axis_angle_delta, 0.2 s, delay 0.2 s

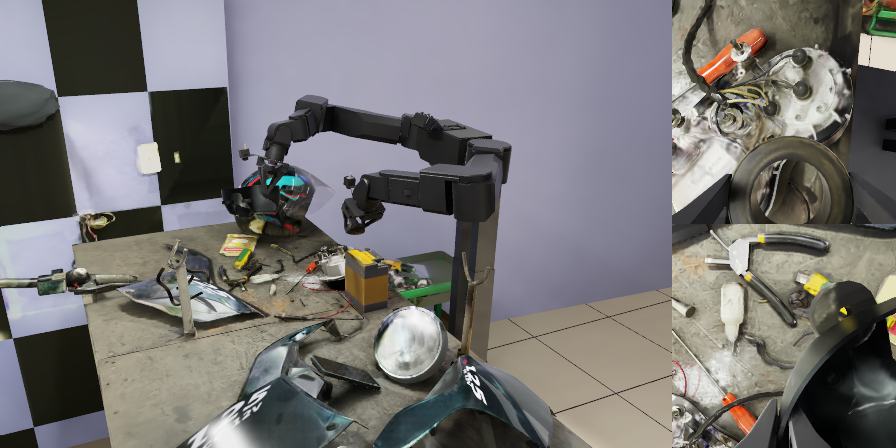R 566 -64 237, 31 16 -94, 10 -99 -13, 5. L 358 116 161, 11 -50 -86, -98 -22 0, 54. Camera 988 1686 784, -32 -88 -34, -94 34 0

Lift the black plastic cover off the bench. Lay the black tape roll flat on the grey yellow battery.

right position: -5.1 2.6 9.5; rotation: 0.92 0.39 -0.01 22.8; gripper: 0.0
left position: 2.5 11.8 2.0; rotation: -0.22 -0.06 0.97 6.7; gripper: 4.0
